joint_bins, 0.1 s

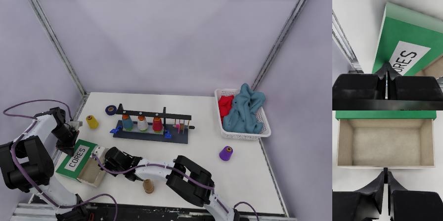R joints 68 127 86 7 -6 -4, 207 243 50, 21 81 -55, 97 -25 0, 8. L joints 23 102 75 -63 1 21, 262 428 76, 0 0 -100, 3 -100 0, 0. Camera -73 -54 849, 63 3 -77, 5 -100 0

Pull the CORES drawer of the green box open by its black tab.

128 128 128 128 128 128 0 128 128 128 128 128 128 0
